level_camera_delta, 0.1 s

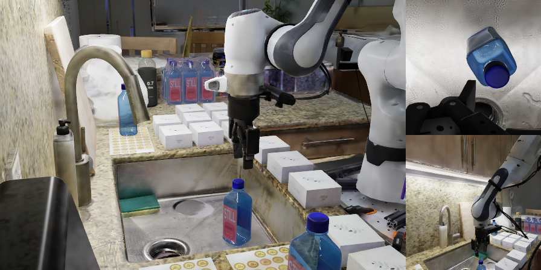R 95 392 964, 2 100 -2, 25 -3 -97, 64. Camera 459, 0 32 95, 100 0 0

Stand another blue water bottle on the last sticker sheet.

R493508503502501502501
